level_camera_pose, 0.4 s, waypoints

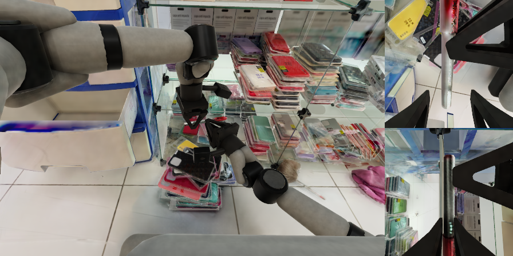R 57 395 426, -53 0 85, 0 -100 1, 12. L 3 380 420, 1 100 -1, 28 -1 -96, 44. Base. Camera 713, 1 70 72, 100 -2 0
R514599357447500585500400501012 L501595355501600499528499404044 B500500500

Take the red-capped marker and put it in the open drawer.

R514599357447501585500400501000 L500600355500600500528500404000
